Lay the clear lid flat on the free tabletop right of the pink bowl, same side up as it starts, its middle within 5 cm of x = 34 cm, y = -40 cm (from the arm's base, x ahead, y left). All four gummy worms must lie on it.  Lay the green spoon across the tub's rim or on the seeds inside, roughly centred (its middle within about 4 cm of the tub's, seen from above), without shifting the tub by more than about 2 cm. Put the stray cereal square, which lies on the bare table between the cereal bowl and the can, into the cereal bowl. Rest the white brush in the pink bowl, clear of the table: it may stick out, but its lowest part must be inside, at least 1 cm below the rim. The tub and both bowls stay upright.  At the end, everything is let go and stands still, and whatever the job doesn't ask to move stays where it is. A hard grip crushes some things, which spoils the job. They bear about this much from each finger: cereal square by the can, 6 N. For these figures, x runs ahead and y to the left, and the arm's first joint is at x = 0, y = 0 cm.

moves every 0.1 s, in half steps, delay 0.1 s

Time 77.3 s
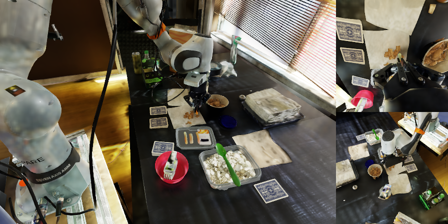C540 R531635398499600495599501517009e448495365

R518488339510536498500
R516494355510520498500
R511508396510508498500
R510518429510502498500
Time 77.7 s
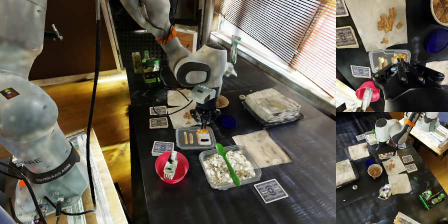C540 R535636375499600496600501502009e451492359

R505522470509498496500
R503526497507498497500
R503524512507498497500
R506524515507498495500
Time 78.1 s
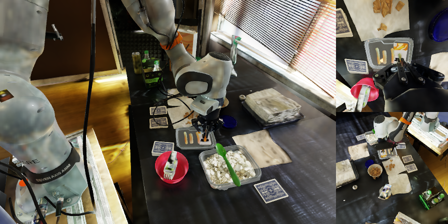C540 R535639367498600497600502500009e454492356

R510516513507496495500
R511510511505496496500
R512504508506498498500
R513500510507498497500
